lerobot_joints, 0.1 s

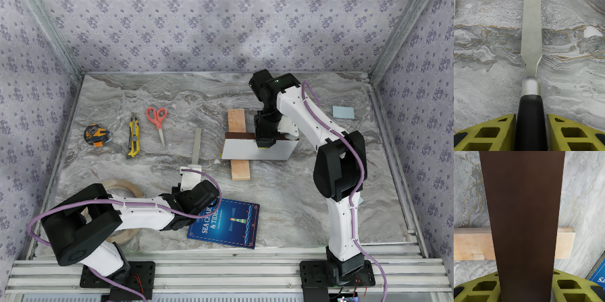R joints 25 121 111 -76 -7 113, 373 -104 127, -1 13 -99, -100 -4 1, 22. L joints -57 90 31 0 -37 -41, 256 110 38, 73 1 -68, -4 -100 -6, 21. Camera -144 3 971, 49 0 -87, 0 -100 0
{"right_j1.pos": 24.7, "right_j2.pos": 121.4, "right_j3.pos": 110.9, "right_j4.pos": -76.5, "right_j5.pos": -6.9, "right_j6.pos": 113.2, "right_grip.pos": 24, "left_j1.pos": -57.0, "left_j2.pos": 89.9, "left_j3.pos": 31.4, "left_j4.pos": -0.2, "left_j5.pos": -37.1, "left_j6.pos": -40.7, "left_grip.pos": 22}

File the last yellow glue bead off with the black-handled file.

{"right_j1.pos": 24.7, "right_j2.pos": 121.6, "right_j3.pos": 110.3, "right_j4.pos": -75.6, "right_j5.pos": -6.9, "right_j6.pos": 113.0, "right_grip.pos": 0, "left_j1.pos": -57.3, "left_j2.pos": 94.4, "left_j3.pos": 36.2, "left_j4.pos": 4.6, "left_j5.pos": -38.7, "left_j6.pos": -40.0, "left_grip.pos": 0}
